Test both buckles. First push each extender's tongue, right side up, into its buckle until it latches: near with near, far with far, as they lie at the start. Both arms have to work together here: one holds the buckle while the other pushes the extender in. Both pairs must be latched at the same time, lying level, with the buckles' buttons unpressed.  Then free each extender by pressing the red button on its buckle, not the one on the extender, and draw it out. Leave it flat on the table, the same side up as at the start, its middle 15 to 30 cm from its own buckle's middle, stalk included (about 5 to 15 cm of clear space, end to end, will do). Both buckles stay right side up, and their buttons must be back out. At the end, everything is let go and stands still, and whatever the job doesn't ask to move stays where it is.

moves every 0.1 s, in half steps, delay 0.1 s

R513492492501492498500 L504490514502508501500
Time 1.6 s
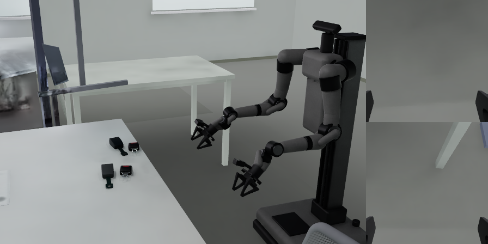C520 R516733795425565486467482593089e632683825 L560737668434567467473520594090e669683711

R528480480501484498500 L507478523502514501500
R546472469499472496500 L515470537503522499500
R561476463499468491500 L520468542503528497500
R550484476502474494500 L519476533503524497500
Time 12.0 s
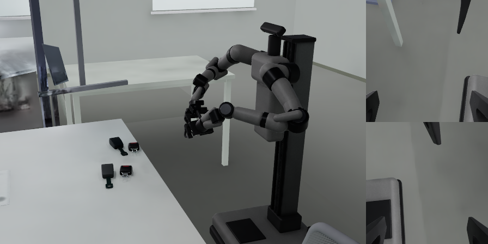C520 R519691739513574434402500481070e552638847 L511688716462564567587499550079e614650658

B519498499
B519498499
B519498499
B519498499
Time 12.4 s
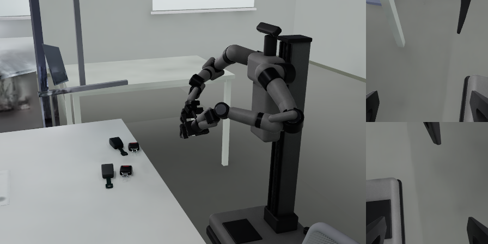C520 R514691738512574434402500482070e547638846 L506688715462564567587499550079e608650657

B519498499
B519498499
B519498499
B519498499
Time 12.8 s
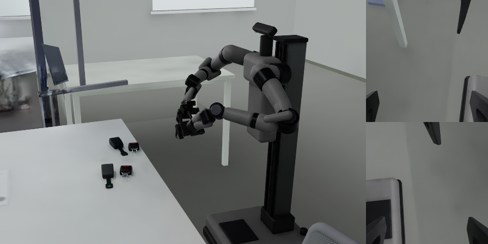C520 R509691737512574434402500482070e542638845 L501688714462564567587499550079e603650656

B519498499
B519498499
B519498499
B519498499
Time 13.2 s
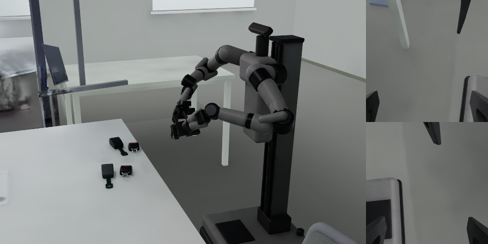C520 R503691736512574434402500482070e537638844 L495688713462564567587499550079e598650654

B519498499
B519498499
B519498499
B519498499
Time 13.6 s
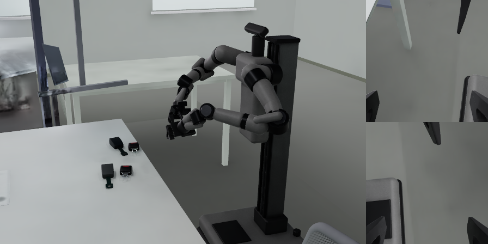C520 R499691735512574434402500482070e533638843 L491688713462564567587499550079e593650653

B520498498
B520498498
B520498499
B519498499
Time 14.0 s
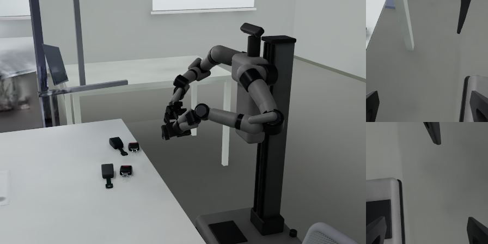C520 R494691734512574434402500482070e528638842 L486688712463564567587499549079e588650652

B519498499
B519498499
B519498499
B519498499
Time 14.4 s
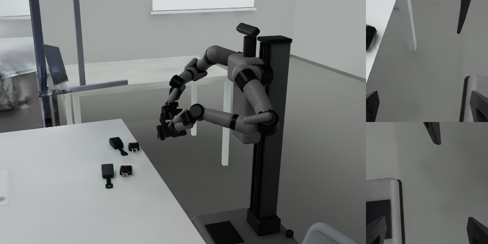C520 R489691733512574434402500482070e523638841 L481688711463564567587499549079e583650651

B519498499
B519498499
B519498499
B519498499
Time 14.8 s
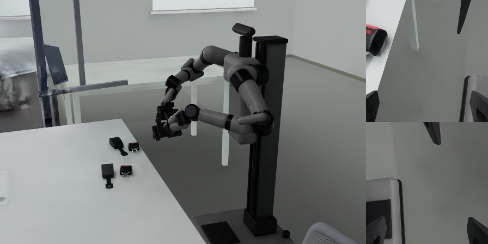C520 R483691732512574434402500483070e518638840 L475688710463564567587499549079e577650650

B519498499
B519498499
B519498499
B519498499
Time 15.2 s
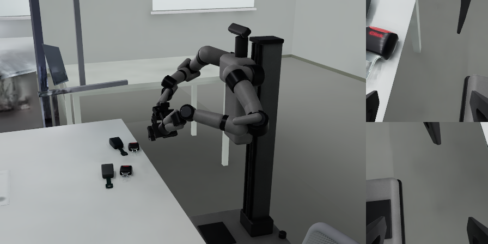C520 R479691731512574434402500483070e513638839 L471688709463564567587499549079e573650649

B519498499
B519498499
B519498499
B519498499
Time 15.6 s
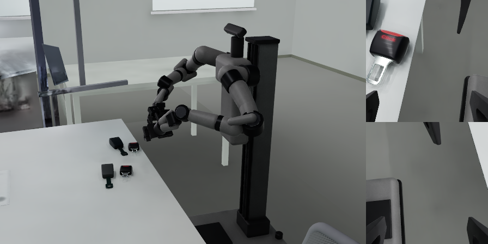C520 R474691730512574434401500483070e509638838 L466688708463564567587499549079e567650648

B519498499
B519498499
B519498499
B519498499
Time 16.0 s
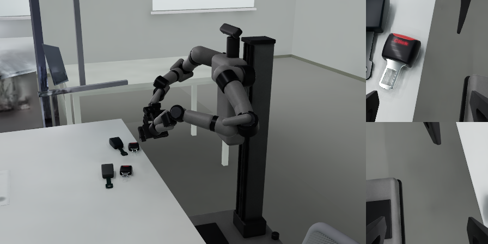C520 R469691729512574434401500483070e504638837 L461688707463564567587499549079e562650647

B519498499
B519498498
B519498499
B520498499
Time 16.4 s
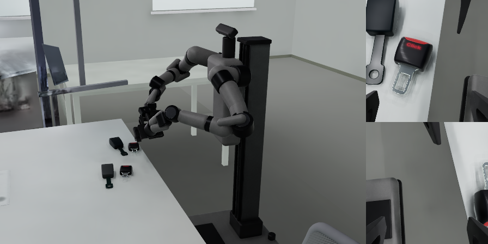C520 R463691728511574434401500483070e498638836 L455688706463564567587499548079e557650646

B520498499
B520498499
B519498499
B519498499
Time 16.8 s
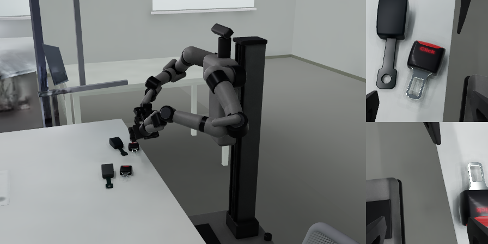C520 R459691727511574434401500483070e494638835 L450688705463564567588499548079e552650645

B519498499
B519498499
B519498499
B519498499
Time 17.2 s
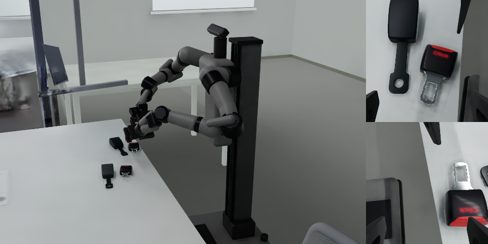C520 R454691726511574434401500484070e489638834 L445688704463564567588499548079e547650644

B519498499
B519498499
B519498499
B519498499
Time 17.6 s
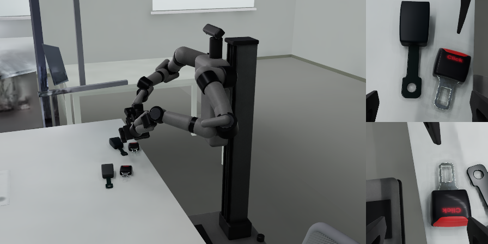C520 R448691725511574434401500484070e484638833 L440688703463564567588499548079e541650642

B519498499
B519498499
B519498499
B519498499
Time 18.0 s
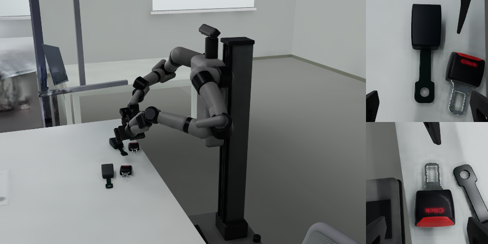C520 R444691724511574434401500484070e480638832 L435688702464564567588499548079e537650641

B519498499
B519498499
B519498499
B519498498
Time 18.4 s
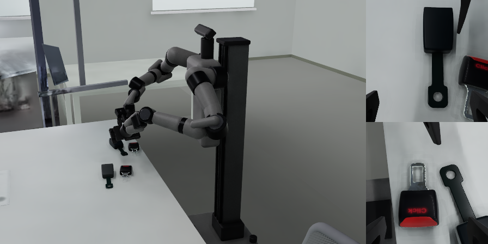C520 R438691724511574434401500484070e474638831 L430688701464564568588499548079e531650640

B519498499
B519498499
B519498499
B519498499
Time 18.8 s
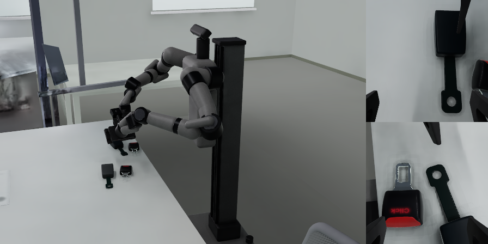C520 R434691723511574434401500484070e470638831 L425688701464564568588499548079e527650639

B515498499
B510498499
B505499499
hold
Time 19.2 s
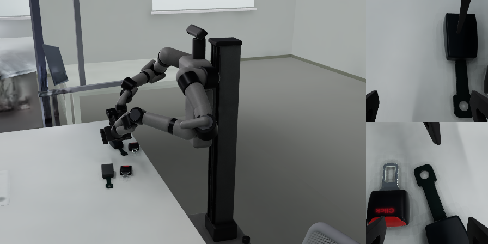C520 R431691722511574434401500484070e467638830 L422688700464564568588499548079e523650639

hold
hold
R524510511499496502495
R548520523499494502495
R563532534502494499500
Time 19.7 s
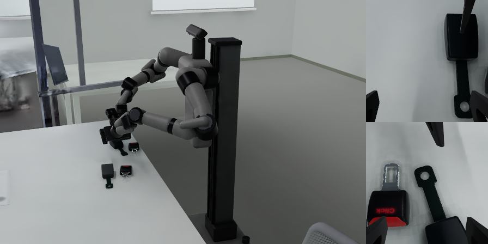C520 R434691723511573433402498482065e468635832 L422688700464564568588499548079e523650639

R561536535504494499500e517446521
R536520520e504450509
R504516501
R486522482
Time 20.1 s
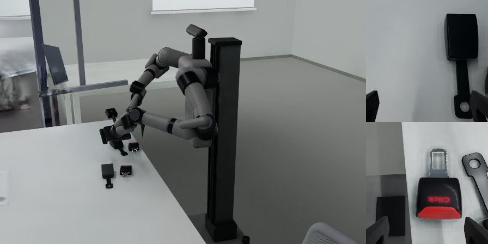C520 R442696727513575435402499479065e471631834 L422688700464564568588499547079e523650639

R508530471
R511528476e485516479
R503522482e482500481
R492506490
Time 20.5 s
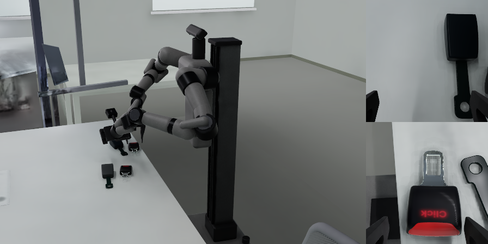C520 R445703723515575435402501479065e469635831 L422688700464564568588499547079e523650639

R491500487
R501508490
R503514490e487496488
R502516492e485490488
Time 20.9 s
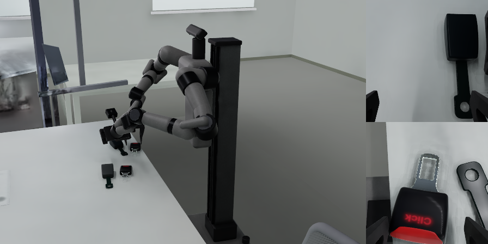C520 R445705721514575435402500479065e467636829 L422688700464564568588499547079e523650639

R497508489
R494502486
R500504494
R500504500
